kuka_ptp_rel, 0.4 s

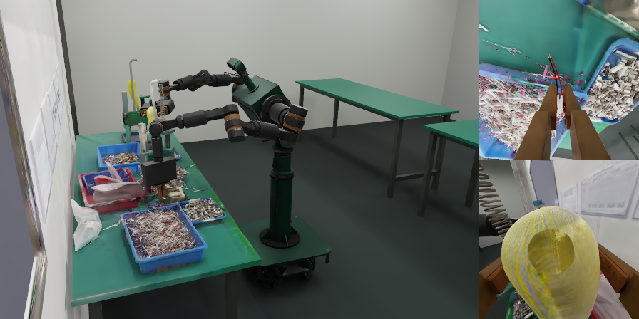R joints 40 118 126 13 -121 -32 93, 750 249 391, 38 92 -7, 91 -38 -15, 61. L joints -54 68 44 -46 -126 80 54, 758 474 109, -1 5 -100, -93 -38 0, 5. Base. Camera 955 2085 845, -30 -89 -34, -95 32 0

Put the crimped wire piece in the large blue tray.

R: GRIP(59.8)
L: PTP_REL {A1 -1.05, A2 -7.67, A3 -2.33, A4 -4.23, A5 10.24, A6 -1.15, A7 37.25}
L: GRIP(0.0)
SET_base({forward 0.0, left 0.0, turn_left -0.05})
